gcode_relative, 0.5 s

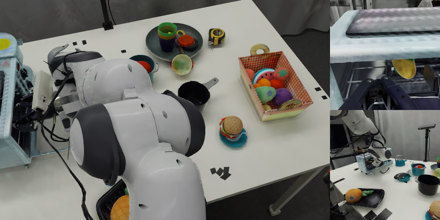R 666 313 146, 14 96 -25, 99 -15 0, 52. Camera 38 -3 926, 55 -16 -82, -28 -96 0

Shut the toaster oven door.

G91 G1 X-10.8 Y-53.8 Z-3.8 A-0.9 B0.3 C0.2 S37.8
